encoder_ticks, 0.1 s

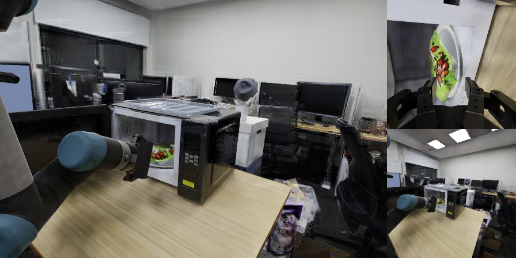R joints -225 -59 137 -209 -33 45, 567 -83 107, 84 35 -41, -38 -16 -91, 44. Camera 154 -580 375, 78 58 -24, 61 -79 6
-511,1374,3611,-328,1677,2564,44

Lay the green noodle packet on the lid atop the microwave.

-496,1392,3608,-373,1658,2601,44
